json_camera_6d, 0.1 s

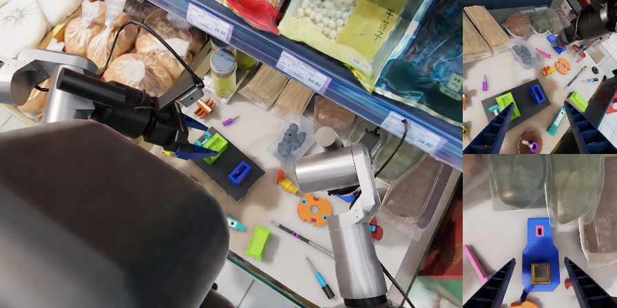R 288 68 869, 40 13 91, 77 49 -41, 70. L -51 -28 751, 76 22 61, 31 70 -65, 72. Camera 886, 0 -33 -94
{"right": {"position": [0.288, 0.068, 0.869], "rotation": [0.498, -0.863, -0.091, 0.770, 0.488, -0.410], "gripper": 0.070}, "left": {"position": [-0.051, -0.028, 0.751], "rotation": [0.566, -0.680, -0.465, 0.310, 0.699, -0.645], "gripper": 0.072}}

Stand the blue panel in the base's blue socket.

{"right": {"position": [0.293, 0.069, 0.880], "rotation": [0.497, -0.863, -0.088, 0.771, 0.486, -0.412], "gripper": 0.069}, "left": {"position": [-0.051, -0.028, 0.752], "rotation": [0.566, -0.680, -0.465, 0.309, 0.699, -0.645], "gripper": 0.070}}
